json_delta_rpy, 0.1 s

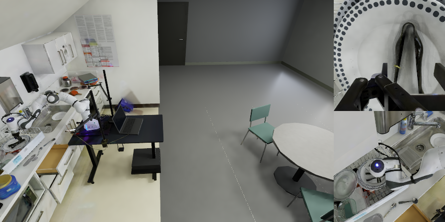R 714 307 110, 26 -12 -96, -82 49 -29, 70. Camera -948 1936 1553, -5 -83 -56, -100 6 0

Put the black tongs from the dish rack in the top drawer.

{"arm": {"position": {"x": 0.7, "y": -0.1, "z": -6.6}, "rotation": {"roll": 0.4, "pitch": 1.3, "yaw": 0.0}}}
